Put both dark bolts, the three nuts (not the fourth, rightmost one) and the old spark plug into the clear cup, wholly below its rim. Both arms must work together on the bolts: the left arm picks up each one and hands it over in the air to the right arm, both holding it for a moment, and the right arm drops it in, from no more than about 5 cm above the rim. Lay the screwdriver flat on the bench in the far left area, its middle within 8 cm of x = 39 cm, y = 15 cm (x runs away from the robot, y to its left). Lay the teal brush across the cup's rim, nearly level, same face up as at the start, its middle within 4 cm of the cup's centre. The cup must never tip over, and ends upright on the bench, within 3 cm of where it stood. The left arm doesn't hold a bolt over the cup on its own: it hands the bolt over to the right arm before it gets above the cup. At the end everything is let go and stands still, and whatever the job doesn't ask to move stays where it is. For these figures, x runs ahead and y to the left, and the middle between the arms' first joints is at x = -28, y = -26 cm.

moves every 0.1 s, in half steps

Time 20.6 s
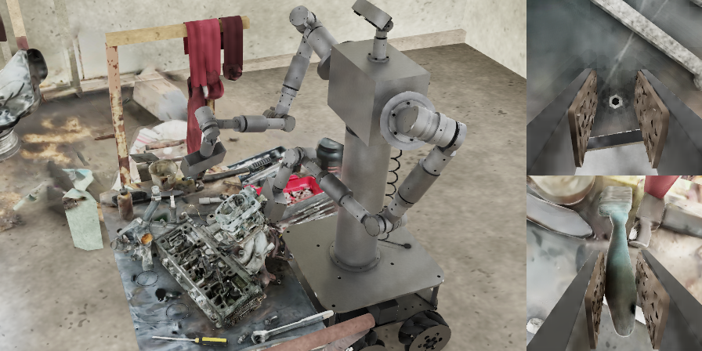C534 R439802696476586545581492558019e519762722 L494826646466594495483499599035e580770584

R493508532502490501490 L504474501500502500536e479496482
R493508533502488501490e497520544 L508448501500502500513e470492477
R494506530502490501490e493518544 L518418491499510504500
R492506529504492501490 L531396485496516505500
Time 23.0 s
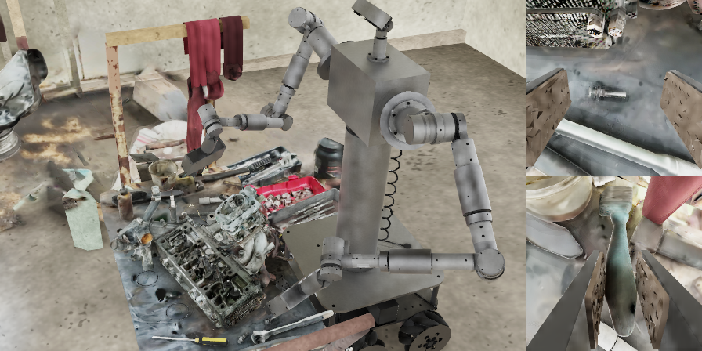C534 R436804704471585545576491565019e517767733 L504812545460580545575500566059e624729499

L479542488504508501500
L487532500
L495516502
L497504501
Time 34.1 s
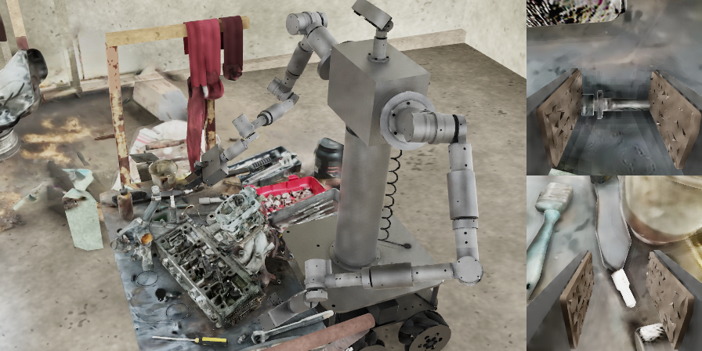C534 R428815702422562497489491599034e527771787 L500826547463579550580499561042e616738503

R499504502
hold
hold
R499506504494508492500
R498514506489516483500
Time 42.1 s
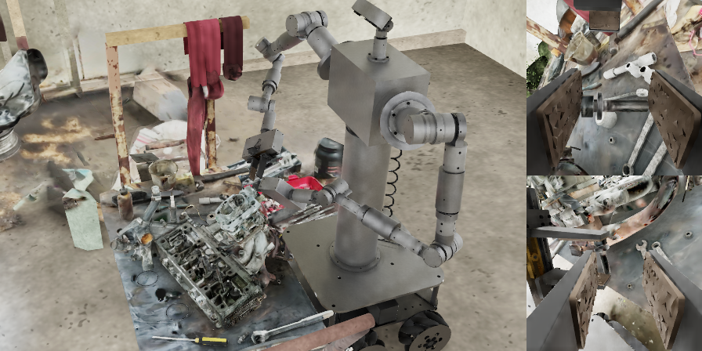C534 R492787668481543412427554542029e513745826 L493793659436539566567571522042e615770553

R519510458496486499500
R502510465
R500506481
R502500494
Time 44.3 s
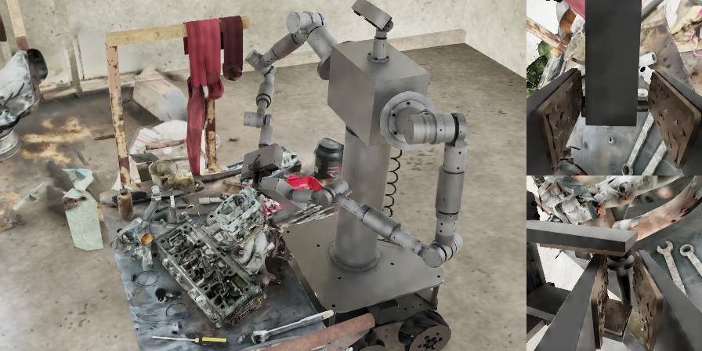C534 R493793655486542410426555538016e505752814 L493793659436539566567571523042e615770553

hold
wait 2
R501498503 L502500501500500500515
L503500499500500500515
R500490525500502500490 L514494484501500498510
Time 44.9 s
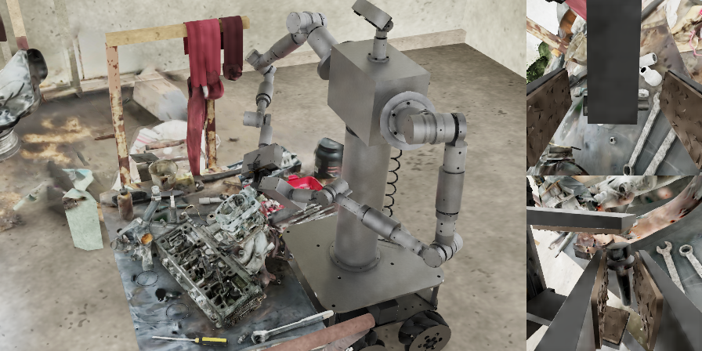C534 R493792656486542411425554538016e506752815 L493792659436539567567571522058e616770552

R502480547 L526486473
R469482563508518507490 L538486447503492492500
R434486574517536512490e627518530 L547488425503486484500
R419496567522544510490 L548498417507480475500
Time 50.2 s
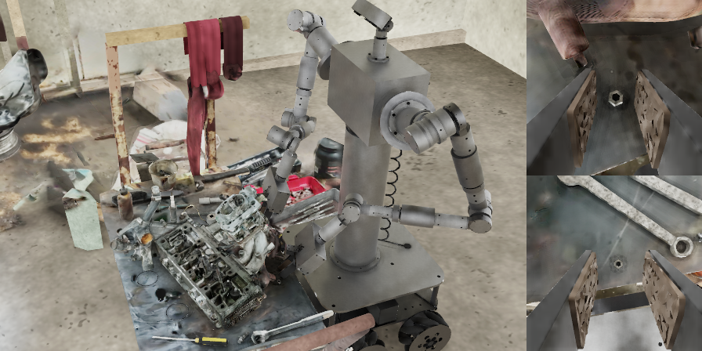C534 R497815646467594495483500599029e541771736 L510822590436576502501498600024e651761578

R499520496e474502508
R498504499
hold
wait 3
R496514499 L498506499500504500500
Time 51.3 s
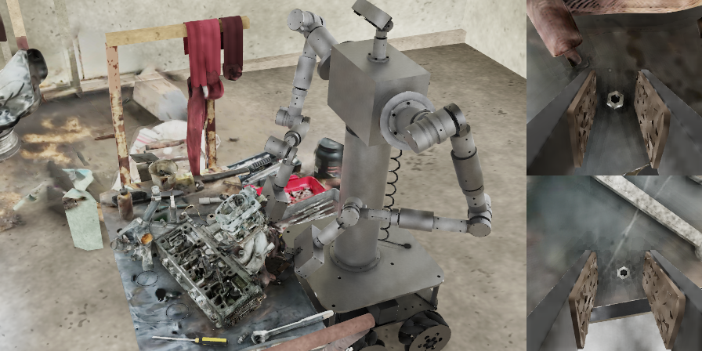C534 R496824646468594495483500599029e536772738 L510825590436576504504499600024e650762575

R496514501 L497506501
R498510499
R500506500
Re485500501
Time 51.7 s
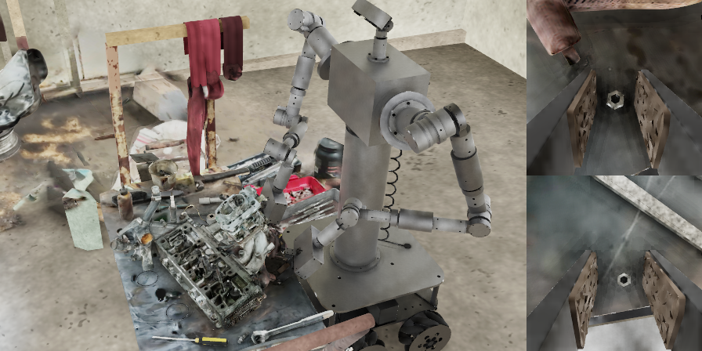C534 R495825646468594495483500599029e534772739 L509826590436577504505499600024e649762575

Re485500501
hold
hold
hold
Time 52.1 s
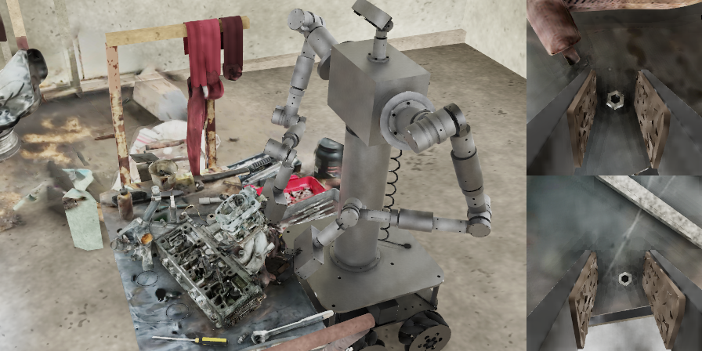C534 R495825646467594495483500599029e532772739 L509826590436577504505499600024e649762575

R500500500500500500471 L500500500500500500476
R500500500500500500471 L500500500500500500476
R500500500500500500491 L500500500500500500491
R498500499500500500494 L500500500500500500491
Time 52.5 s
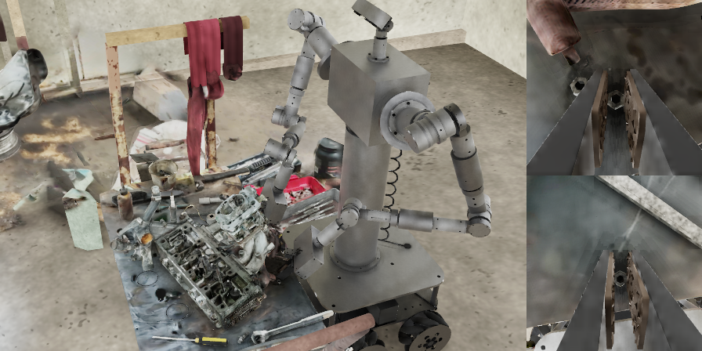C534 R495825646467594495483500599007e532772739 L509826590436576504505499600010e649762575

R500500500500500500494 L500500500500500500491
R500500500500500500494
R499474508
R499444515501502503494
R468440548501512504494
R441444579501520504494
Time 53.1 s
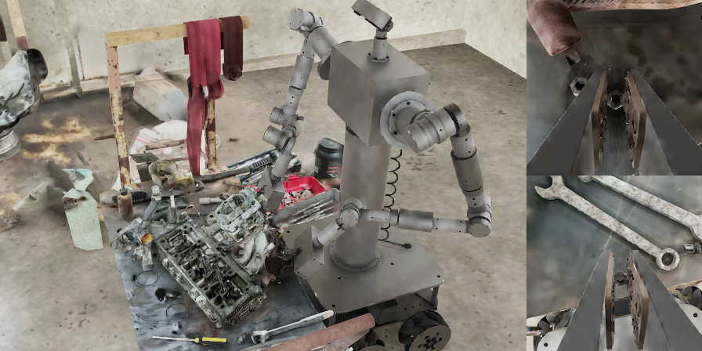C534 R491814653465594497489499599007e530772740 L509826590436576504505499600010e649762575

R416458583505526504494
R404470574506528502494
R398472568506526502494
R394472567506526502494
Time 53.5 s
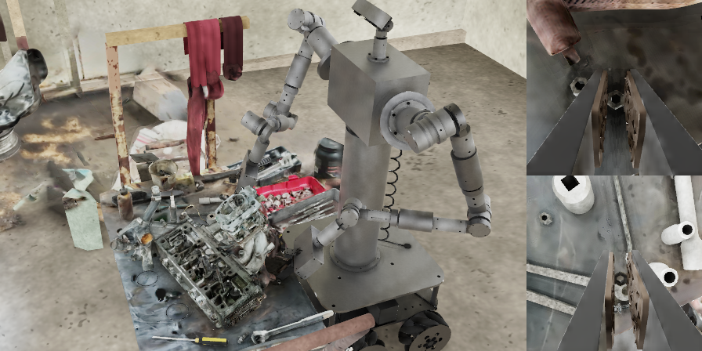C534 R471808669465593508509495599007e522772744 L509826590436576504505499600010e649762575

R393472564506528502494
R391472563506528502494
R391472563506526502494
R391472563506526502494
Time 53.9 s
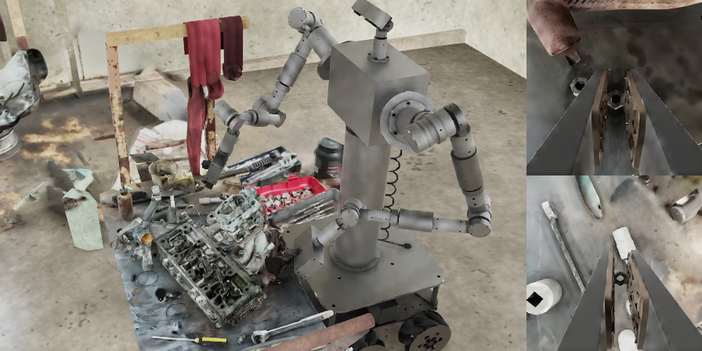C534 R447802683466592520529490595007e510768744 L509826590436576504505499600010e649762575

R393472564504528499494
R393472564504528499494
R393474564506526500494
R393474564506526500494
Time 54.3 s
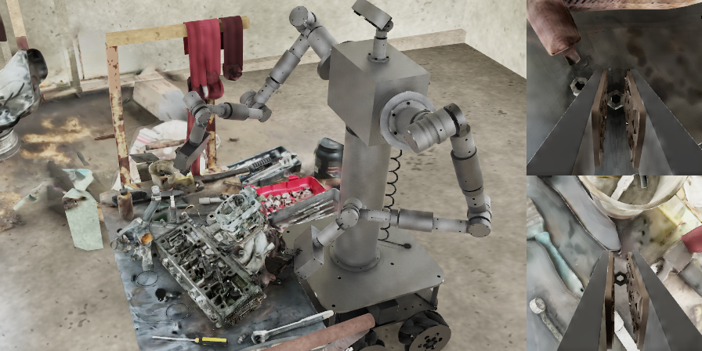C534 R424797698472591530547486587007e497762743 L509826590436576504505499600010e649762575

R400486567504528499494
R408498568503528499494
R451528550500520500494
R488558534499512502494e518514509
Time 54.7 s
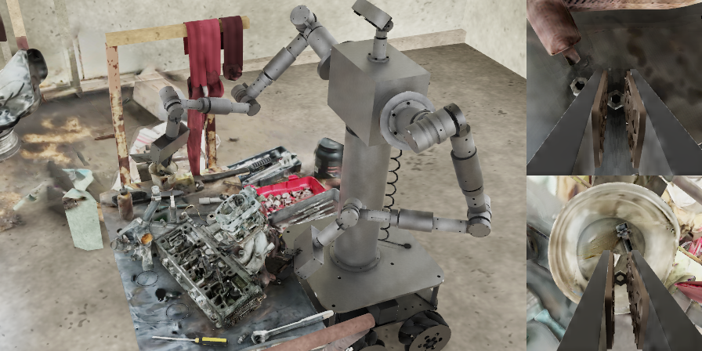C534 R409799710477591536562485577007e488757744 L509826590436576504505499600010e649762575

R502556520e524516504
R503542510
R501522504
R499506502
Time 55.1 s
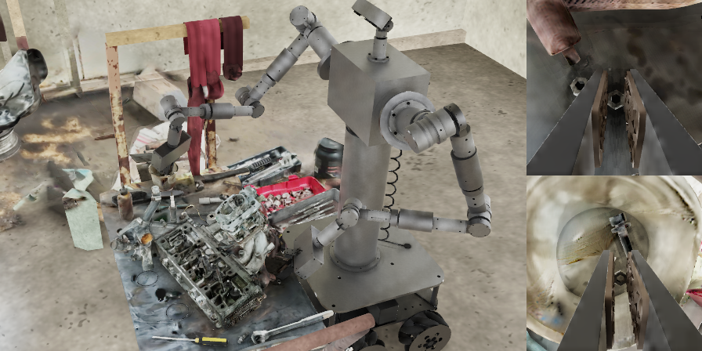C534 R409807712478591536563485576007e491759745 L509826590436576504505499600010e649762575

hold
hold
hold
R500498500500502500522 L508476501
R500498500500502500522 L515450501501502498491
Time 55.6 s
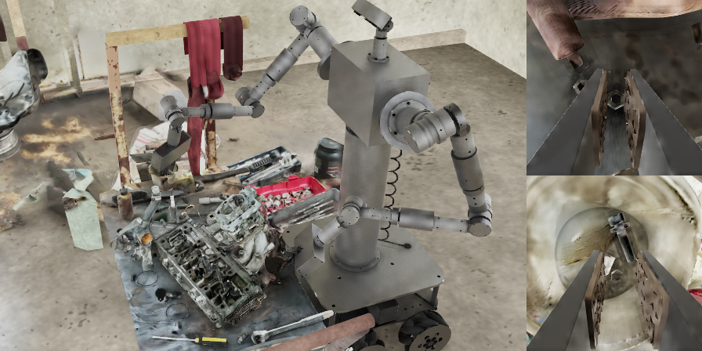C534 R409807712478591536564485576024e491759745 L510822590436577504505498600010e650762575

R501480496500500500509 L523422514505506493491
R505462493 L529400525507508487491
R500454489 L516398546506510489491
R495452490 L496400564503510491491
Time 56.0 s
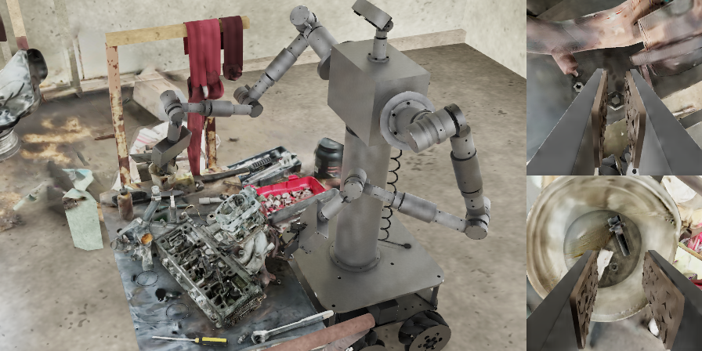C534 R410800711479591536563485576028e490758744 L515802597443582510510495599010e645764575

R503464492 L477422585500506494491
R510480497 L462442601498504499491
R507492498 L460472613496504499491e403528534
L456492618496504499491e402522521
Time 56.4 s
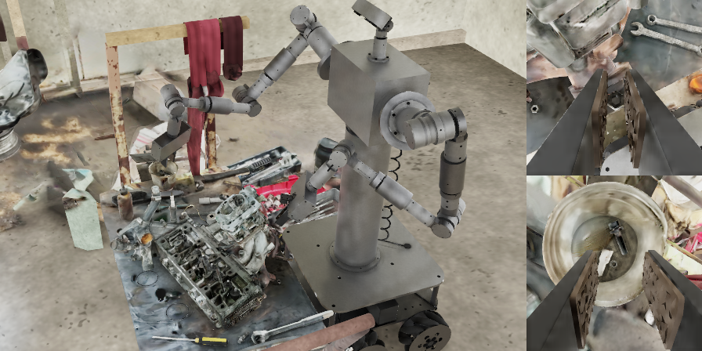C534 R410796710478591536564485576028e489757743 L508793619446583510513496599010e626770584

L455514611494506500491
L454530607
L458552602498504499491e421508506
L459566592496504499491e415508487
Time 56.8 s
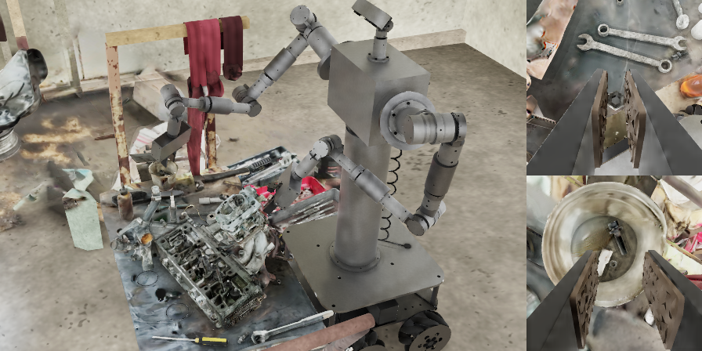C534 R410796710478591536564485576028e489757743 L499802641447584509515499599010e611772589

L461574569496506499491
L464580555
L475574534e453502471
L486568514501504498491e455504452
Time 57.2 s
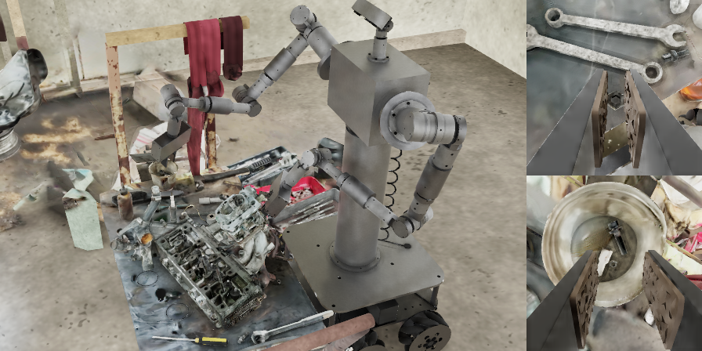C534 R411796710478591536564485576028e489757743 L493819652448585511518499598010e601773586

L491552501
L496536501
L500518500e485500482
Le485500482
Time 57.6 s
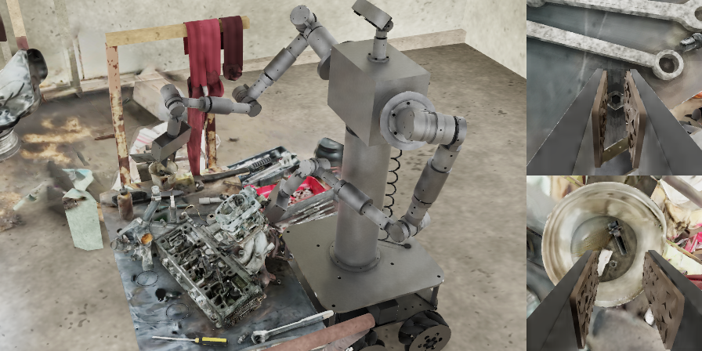C534 R411796710478591536564485576028e489757743 L492825651448585511519499598010e597773582

hold
hold
hold
R519498488499498502500 L500500500500500500519
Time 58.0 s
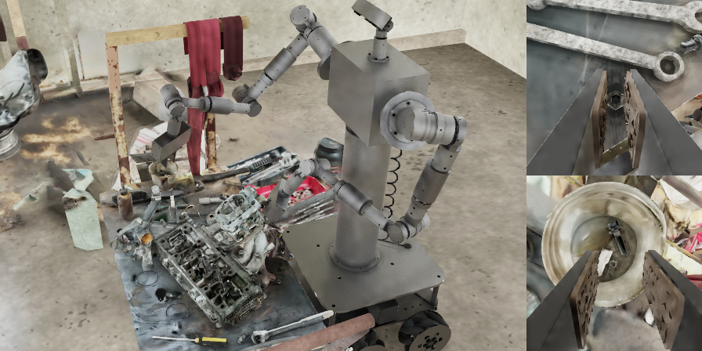C534 R411795710478591536564485576028e490757743 L492825651448585511519499598015e597773581

R540496476499494502500 L500498500500500500519
R567500460499490502500 L502474501499498502508
R584504447499490504500 L503450499e474498484
R595512440498488506500 L512422483501494504500e482500473
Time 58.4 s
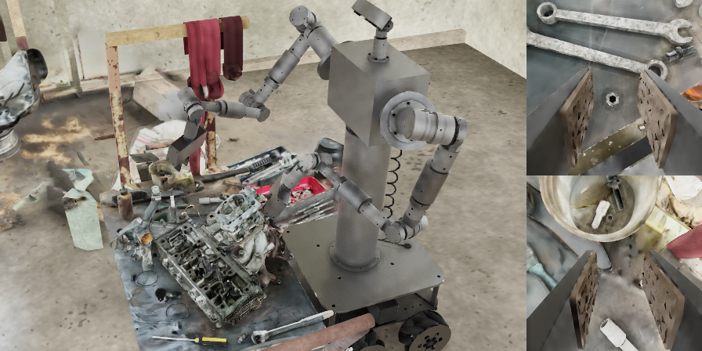C534 R426795700473590534559488580028e498762741 L493817651447584510517499599028e595773580

R595514442498486506500 L520402467499490510500
R596516443499486504500 L530406445500486511500
R597514441499488504500 L540416429502486511500
R597516441499488504500 L543434413502486513500e551500439
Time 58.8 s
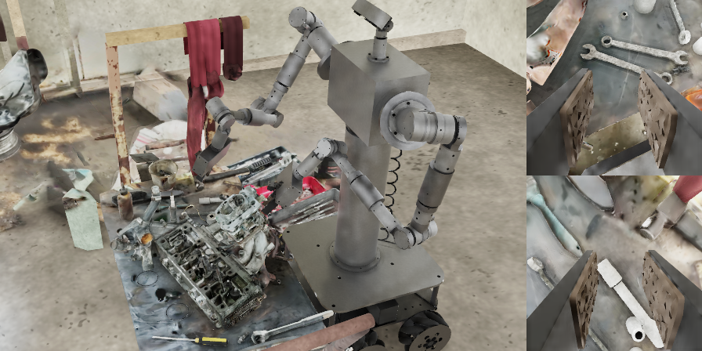C534 R446798688467589530551491585028e511767739 L499797638439579505508499600028e602773572

R597516441496486505500 L543446407502486513500e559496429
R597516441496486505500 L545468397502486513500
R596518443499488504500 L547488389502486511500
R596518443498486506500 L546502387502486513500
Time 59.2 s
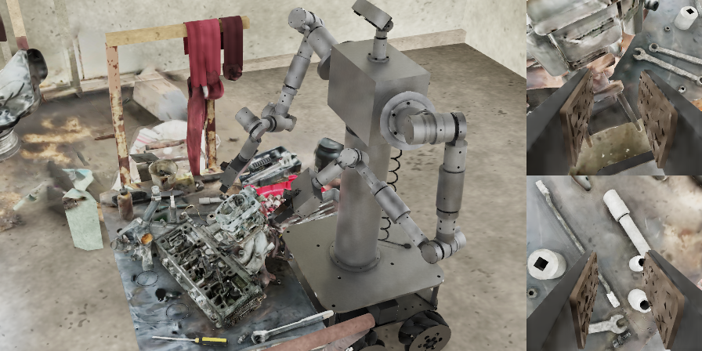C534 R467802675460588525543494590028e523770736 L508791616430572500497497600028e618770555

R596518443496486505500 L545512384502486513500
R597518441497486503500 L537540390497486514500
R596518438497486503500 L525564399495484515500
R583522440499488504500 L512576417494484517500e571456468
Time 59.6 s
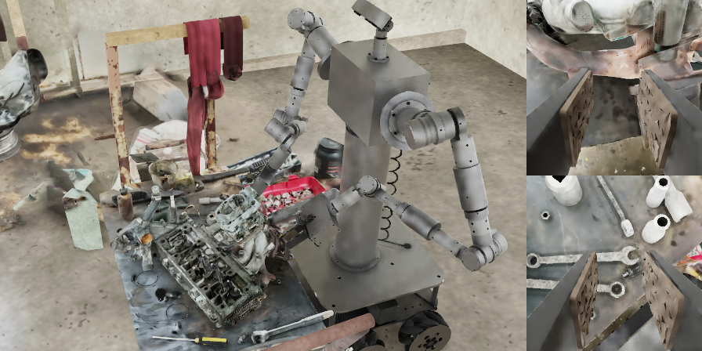C534 R487806662455588518534498594028e533770733 L514799594422562490485496599028e636759539

R570526440499490504500e510492476 L500580434493486519500e549474492
R542532447499492502500e491492478 L494572456491488518500
R518538455 L490560469492490516500
R505534474 L487542483496494511500
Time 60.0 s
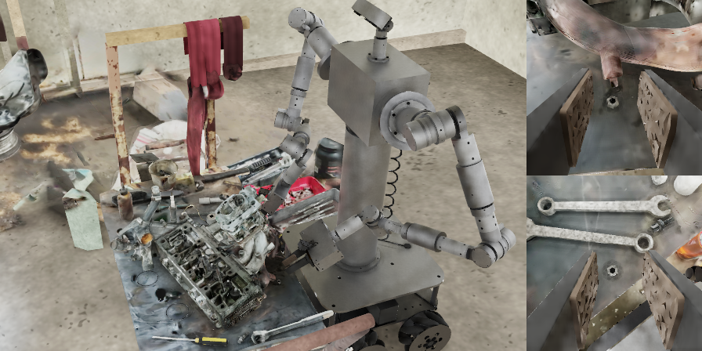C534 R495814653454587516530498595028e534769729 L513814585417552480476499597028e641757539

R494528492 L488530492496498505500
R497516497e477500505 L492516497
Re478500503 L497504501
hold
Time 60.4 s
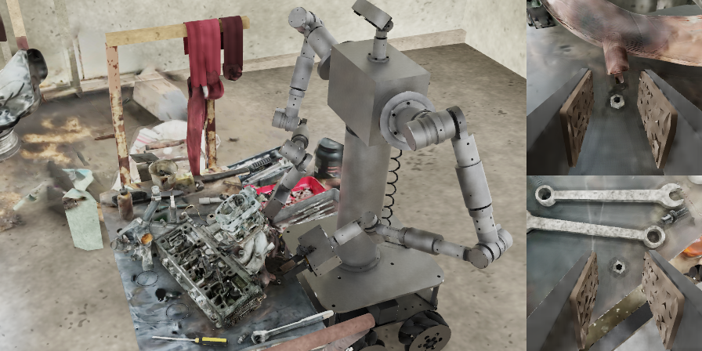C534 R495816651454587516530498595029e532768728 L512817584416550479476500597028e640758540

hold
hold
hold
hold
R495516502498492499500 L492514499
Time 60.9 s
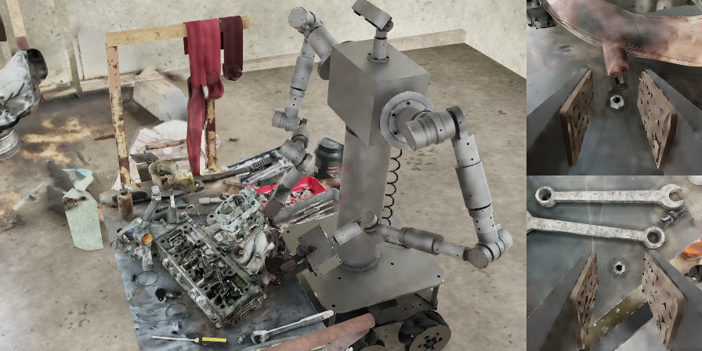C534 R495817651454587515529499596028e532769729 L511817584416550479476500597028e640759540

R487534506500486500500 L482530498
R487536506500492500500 L486524497
R490530505 L492512499
R495520502e477500505 L496506501
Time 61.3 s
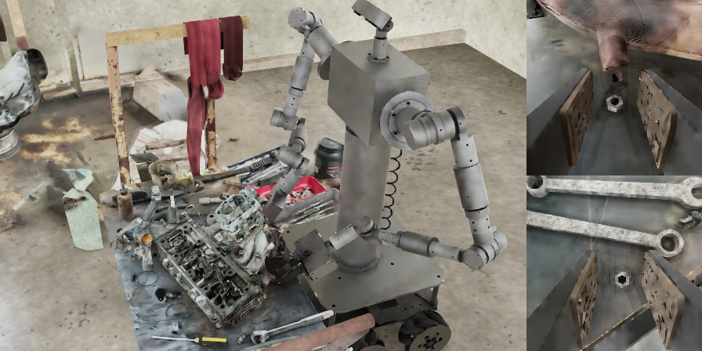C534 R493823652453587512524499597029e530770732 L509821584416549479476500597028e637760540

R497514501e471498503
R496508501
R497506501
R499504502
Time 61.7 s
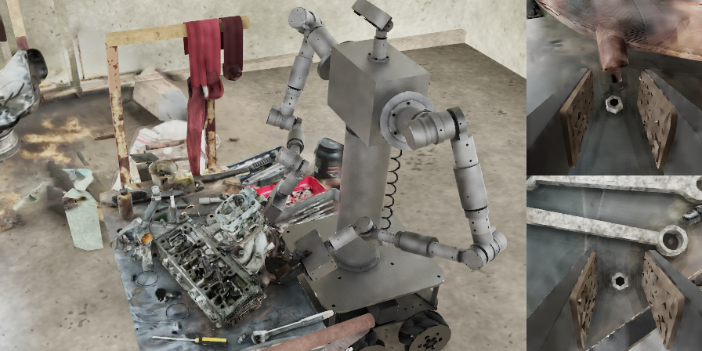C534 R493825652453587512524499597028e528770733 L509821584416549479476500597028e637760540

hold
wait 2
R498500499500500500472
R499500497500500500472
R496502505501500503491
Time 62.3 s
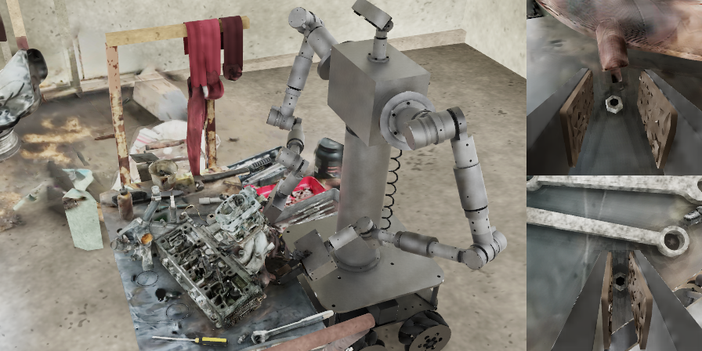C534 R493825652453587512524499597009e527770733 L509821584416549479476500597028e637760540

R499496502500500500492
R500498500500500500492
R504474508 L499508497
R506448513499502502492 L497516497
R479442541495512502492 L494514498
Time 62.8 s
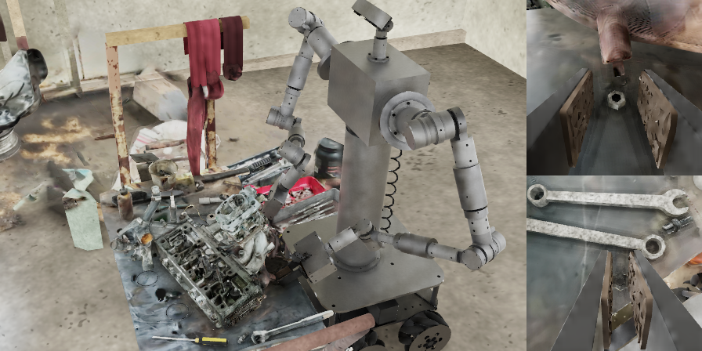C534 R493817655452587512526500597009e526770734 L508824583416550479476500597028e636760540

R449444573495520502492 L494510498
R420456576497522503492 L494508498
R406466569497524503492 L496506499
R400470569497526503492
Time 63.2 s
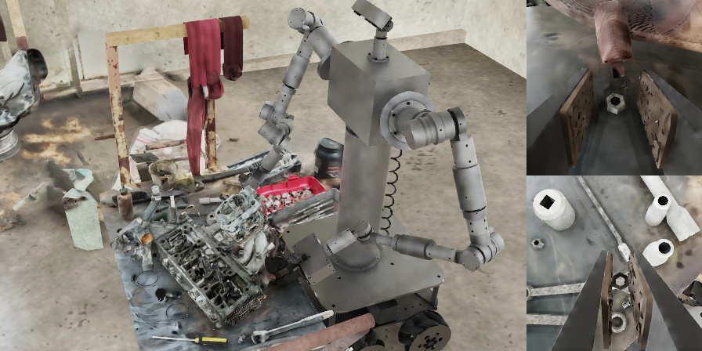C534 R475808670453586518542504591009e519771742 L507824583415549479476499597028e635761540

R397470564497526503492
R395472563497526501492
R395472563497526501492
R395472563497524503492
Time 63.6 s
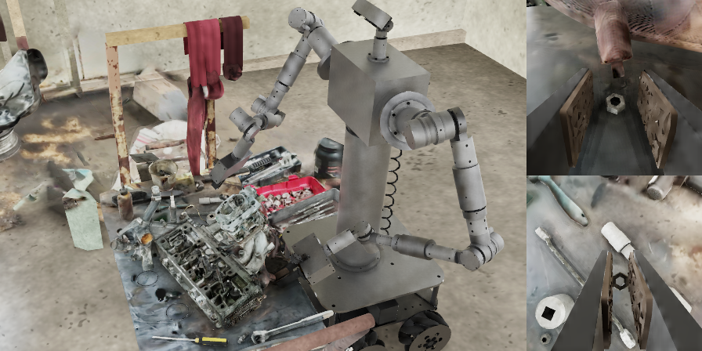C534 R453802684456586525559506581009e510769746 L507824583415549479476499597028e635761540

R397472564497524503492
R397472564497526503492
R395472563497526503492e460482501
R393476562499526504492e460480499
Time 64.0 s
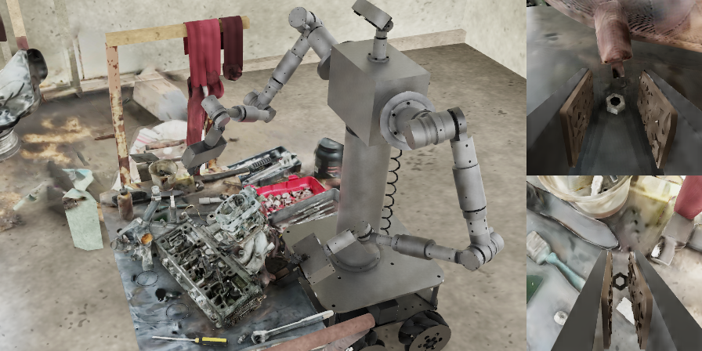C534 R431797698460586531573509568009e501766748 L507824583415549479476499597028e635761540

R396478561499526504492
R402492557497526503492
R405506554497526503492
R431530535499518502492
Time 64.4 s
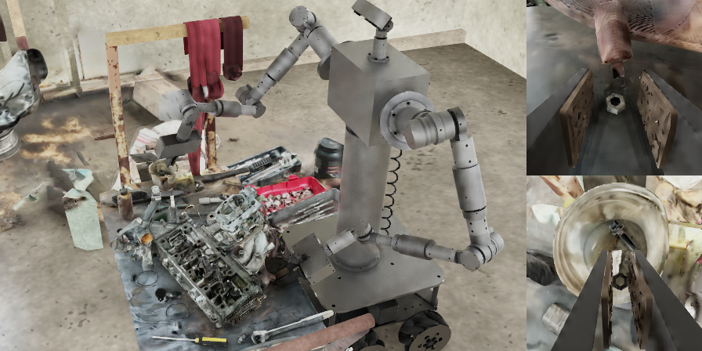C534 R410797709464586537584512553009e492761748 L507824583415549479476499597028e635761540

R455550518499512502492
R478548507499506502492
R490538505
R497520503
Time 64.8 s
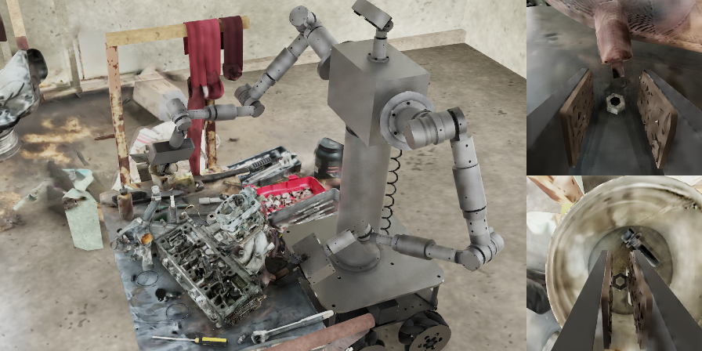C534 R405805712465585538586513550009e492760748 L507824583415549479476499597028e635761540

R499504502
hold
hold
R500498500500500500520 L500502500500500500472
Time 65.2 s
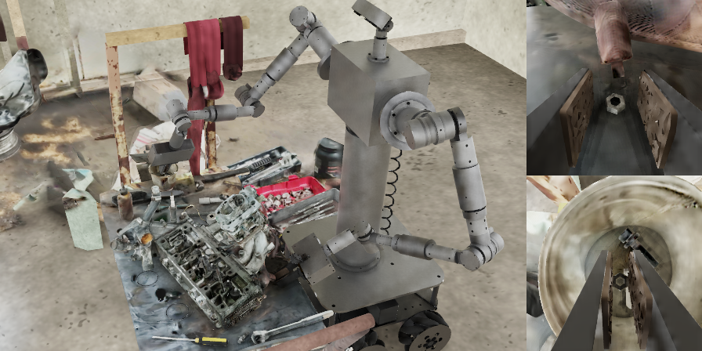C534 R405806712465585539586513549015e492760748 L507824583415549479476499597020e635761540

R500498500500500500520 L500502500500500500472
R504482495500500500508 L500502500501500498489
R507466492 L500500500500500500489
R507458492 L500500500500500500489
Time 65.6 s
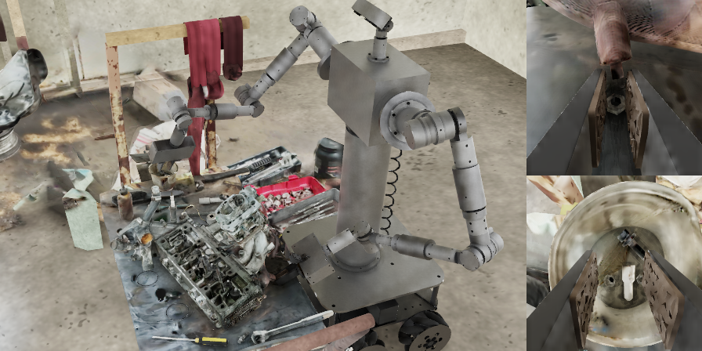C534 R407801711465586539586512549029e491760747 L507824583415549480476499597012e635761540

R507456492
R505464493
R505474493
R503488497
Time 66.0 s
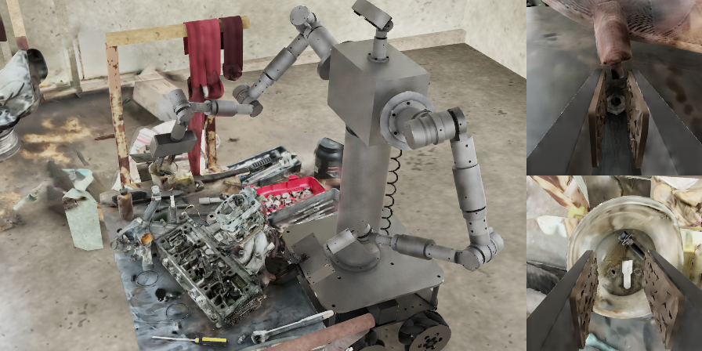C534 R408795709465585539586513550029e490759746 L507824583415549480476499597012e635761540

R501496498
hold
hold
L518478504501502498490
L533456509502504494490
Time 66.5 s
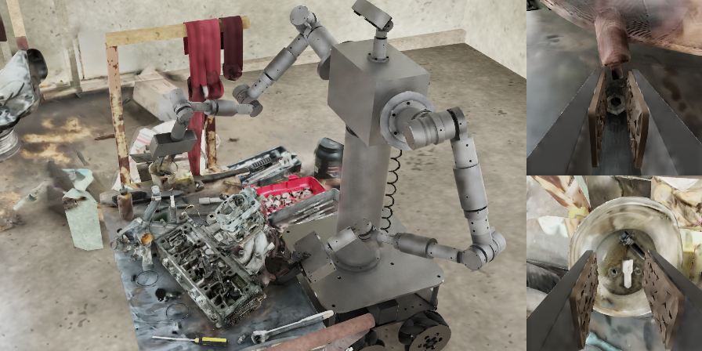C534 R408795709465585539586513550029e490759746 L509821584416551481477499597012e637760539

L536430523508512484490
L534406537513518475490
L519398553511518474490
L504404567508518477490
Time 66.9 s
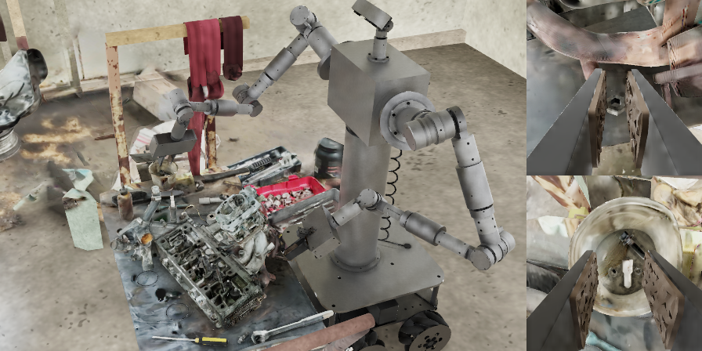C534 R408795709465585539586513550029e490759746 L515803593425566494489497599012e637758538

L482416589504516482490
L467430601501514485490
L458458614500514487490
L453482621500514489490e399548613
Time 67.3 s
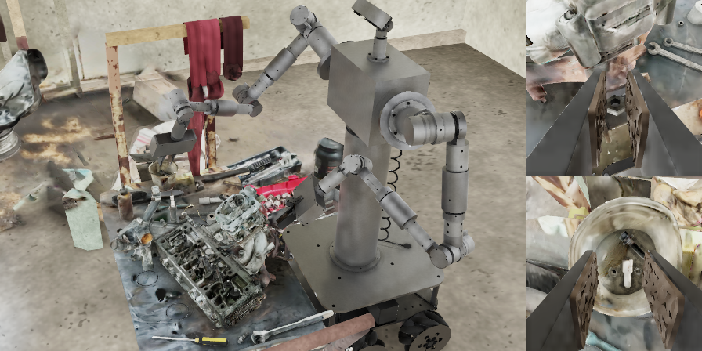C534 R408795709465585539586513550029e490759746 L508792615433575502500498600012e617769553

L454508619497514490490e414530607
L455524618499512491490
L455546605497512490490
L455562599497512490490
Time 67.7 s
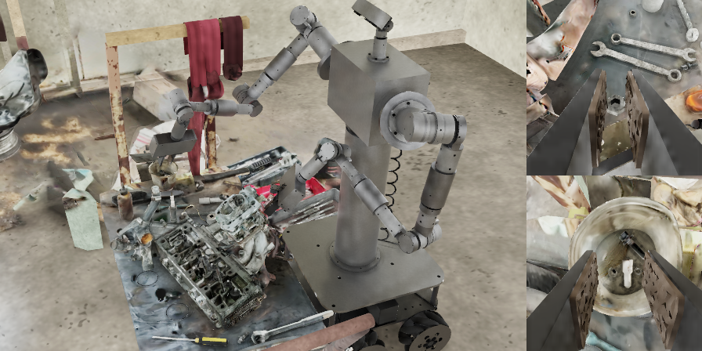C534 R408795709465585539586513550029e490759746 L499801639440580506510500600012e601773571

L460574583497512490490
L465578570499512491490
L472574543500510494490
L483570517501508496490e472496484
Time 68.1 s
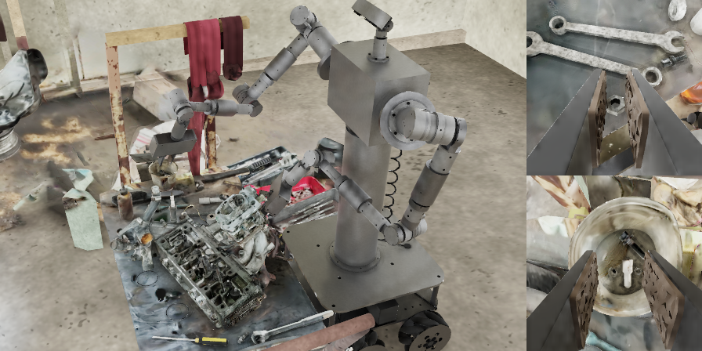C534 R408795709465585539586513550029e490759746 L492818652446583511518499598012e593773577

L492554506e480498478
L494540498
L498518499
hold
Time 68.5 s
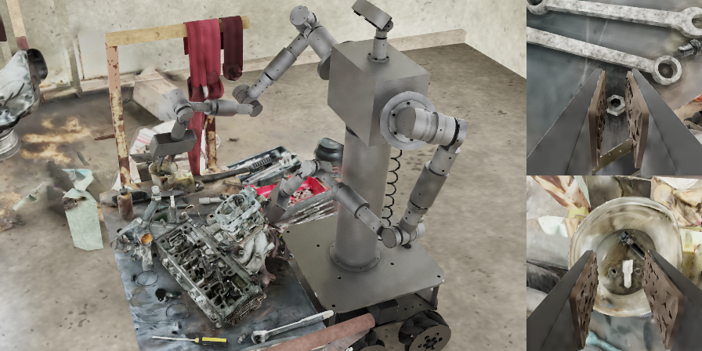C534 R408795709465585539586513550029e490759746 L491825652446584511519499598012e591772575

hold
hold
R514500490501496498500 L500498500500500500517
R530502481501490498500 L500496500500500500517
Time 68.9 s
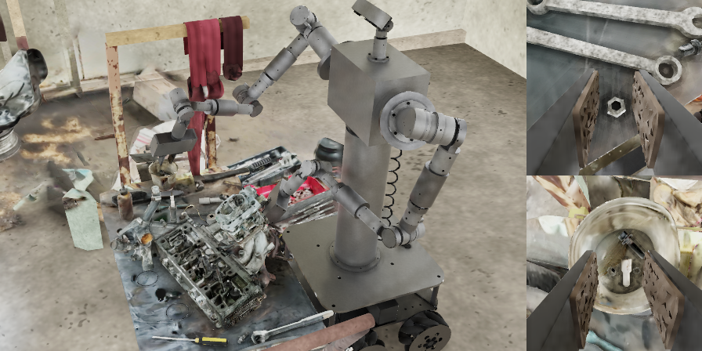C534 R409794708465585538585512551029e491759746 L491825652446584511519499598024e591772574

R551504469501482498500 L504472499498502499507
R568508458501476496500 L508448501498504499500
R577512451501474496500 L525422488494516498500e483496471
R579514451501474498500 L542406470491528497500e482496454
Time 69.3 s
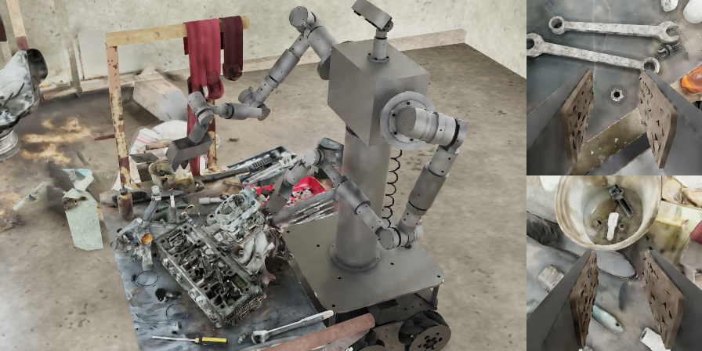C534 R424795699460586532575510566029e498763747 L496811650449585513528502596028e589772571

R581516450501472496500 L550410448491532497500
R581516450503472497500 L554420432492532499500
R579514449503474499500 L553436415492534499500
R581514450501474496500 L551446408492534497500
